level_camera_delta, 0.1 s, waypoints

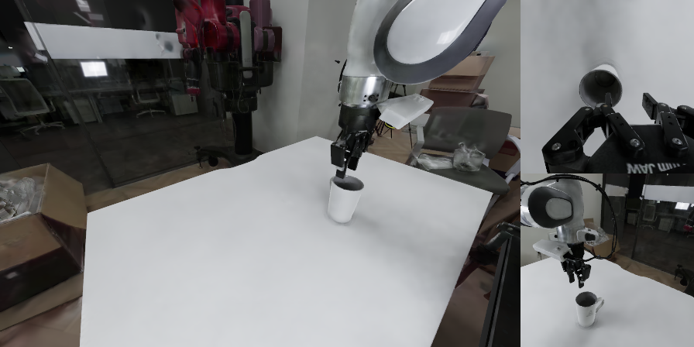R 215 237 411, 6 100 5, -78 8 -62, 50. Camera 426, -1 51 86, 100 1 0

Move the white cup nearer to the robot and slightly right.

R503504512501498500500
